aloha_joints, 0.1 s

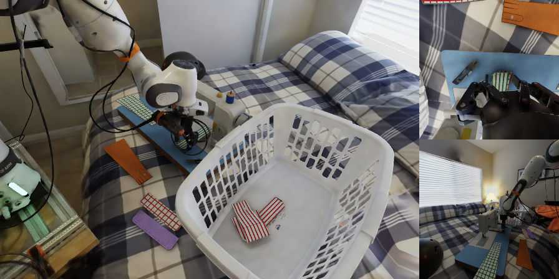R joints -29 35 5 -119 -5 150 -19, 510 -227 84, -6 4 -100, 2 100 4, 66. Camera 91 -713 732, 55 45 -70, 65 -76 2
[-0.508, 0.605, 0.081, -2.079, -0.083, 2.617, -0.335, 0.78]

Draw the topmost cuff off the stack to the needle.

[-0.504, 0.611, 0.077, -2.071, -0.080, 2.615, -0.334, 0.78]
